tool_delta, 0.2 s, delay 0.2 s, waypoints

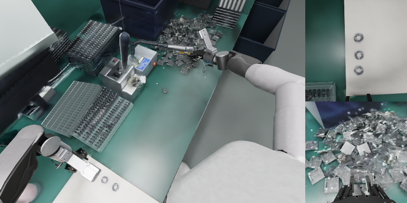R 235 808 766, -38 59 72, 88 -1 48, 23. L -282 756 127, 10 99 -5, -49 0 -87, 36. Camera 879, 0 88 48, 100 0 0

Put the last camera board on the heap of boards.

R502501520500497493490 L500500500500499498499
